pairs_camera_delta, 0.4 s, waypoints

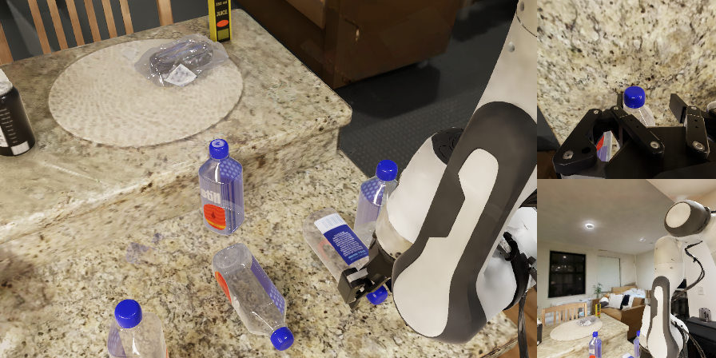R 153 169 846, -13 59 80, -89 28 -35, 65. Camera 741, 0 -74 -67

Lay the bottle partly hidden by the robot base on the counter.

position x=-55 y=-33 z=-60 rotation rx=-19.5 ry=+15.9 rz=+21.0 grip=+22
